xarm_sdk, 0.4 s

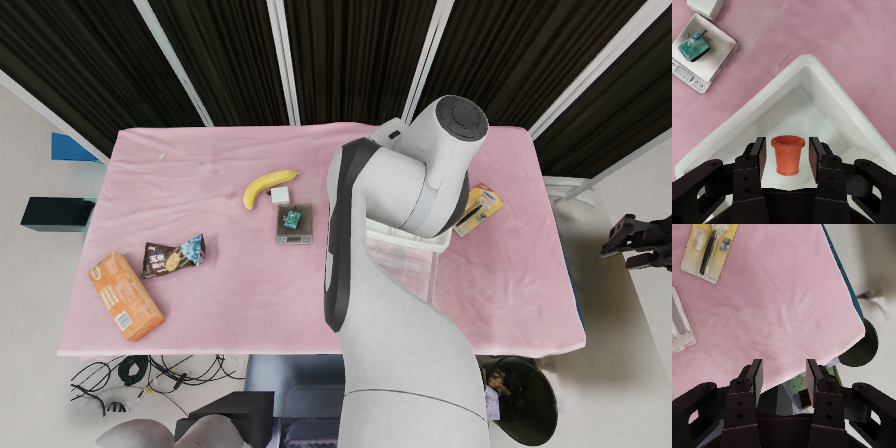R 364 -513 349, 0 0 -100, -47 -88 -1, 35. L 540 -137 229, 18 14 -97, 61 -79 0, 36. Camera 229 -31 839, 36 0 -93, 0 -100 0
right.set_servo_cartesian([363.7, -513.3, 349.5, -179.7, 0.0, -28.2])
right.set_gripper_position(351)
left.set_servo_cartesian([539.7, -136.8, 229.0, -179.9, -13.1, 37.4])
left.set_gripper_position(359)

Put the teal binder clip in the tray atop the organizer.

right.set_servo_cartesian([363.7, -513.2, 349.5, -179.7, 0.0, -28.2])
right.set_gripper_position(355)
left.set_servo_cartesian([539.0, -137.2, 232.3, -180.0, -13.0, 37.4])
